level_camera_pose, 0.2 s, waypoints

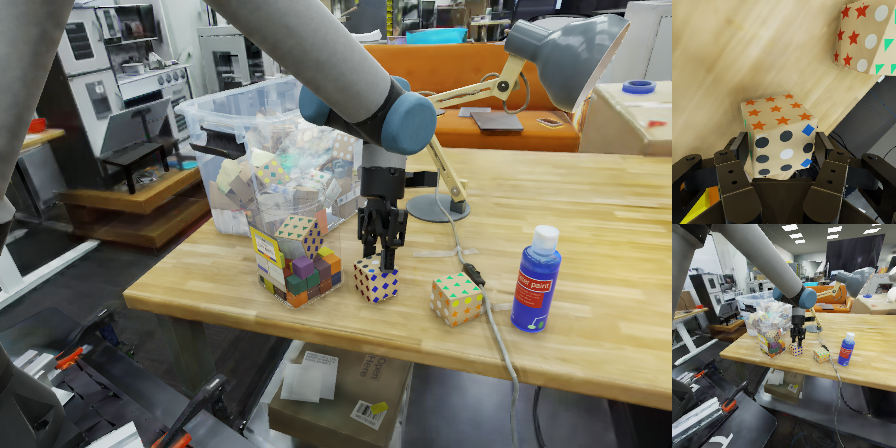R 47 400 588, -11 88 -45, 39 -38 -84, 58. Camera 458, -3 48 88, 100 6 0
R512600397489588455539462416058

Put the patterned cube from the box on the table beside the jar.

R512601397488588455539462416018
